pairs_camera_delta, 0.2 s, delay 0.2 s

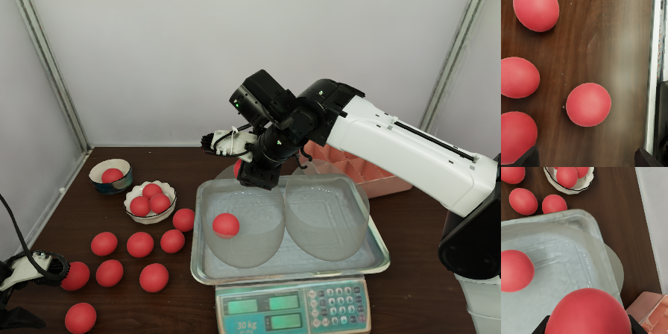R -3 7 634, -34 32 88, 21 -89 41, 53. L -373 247 581, 49 63 60, 11 64 -76, 75. Camera 657, 0 -77 -64

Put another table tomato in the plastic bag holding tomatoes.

R: position x=+3 y=+3 z=+2 rotation rx=-0.1 ry=+0.8 rz=-1.1 grip=-3 | L: position x=+3 y=+3 z=-4 rotation rx=-1.2 ry=+0.5 rz=-0.5 grip=+1
